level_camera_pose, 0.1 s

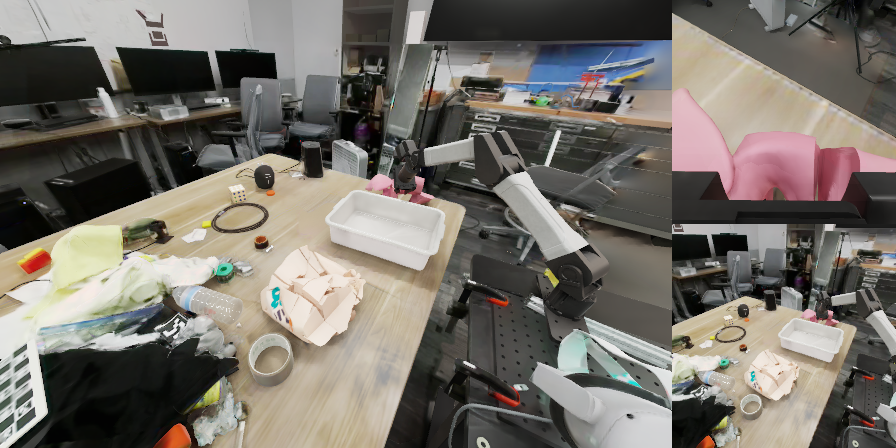R 289 478 918, 4 69 72, 100 -6 0, 32. Camera 541, 1 58 82, 100 -2 0
R572619479504569572600494500032

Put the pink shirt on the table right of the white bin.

R571622485502564577600499498000
